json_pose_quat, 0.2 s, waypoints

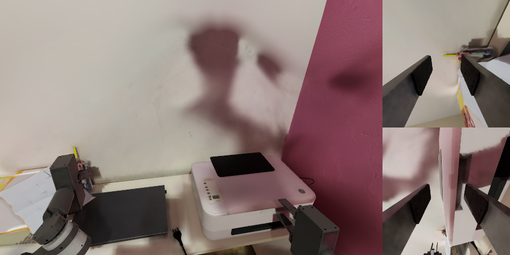R 560 -301 160, 97 17 -17, -17 -2 -99, 50. L 669 410 243, 91 37 -17, -16 -7 -99, 42. Base. Camera 142 0 656, 90 0 -43, 0 -100 1
{"right": {"position": [0.560, -0.301, 0.160], "rotation": [0.495, -0.583, 0.494, -0.414], "gripper": 0.050}, "left": {"position": [0.669, 0.410, 0.243], "rotation": [0.534, -0.636, 0.426, -0.359], "gripper": 0.042}, "base": [0.000, 0.000, 0.000]}

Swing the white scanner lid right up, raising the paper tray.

{"right": {"position": [0.571, -0.300, 0.159], "rotation": [0.494, -0.583, 0.494, -0.414], "gripper": 0.051}, "left": {"position": [0.669, 0.409, 0.243], "gripper": 0.040}}
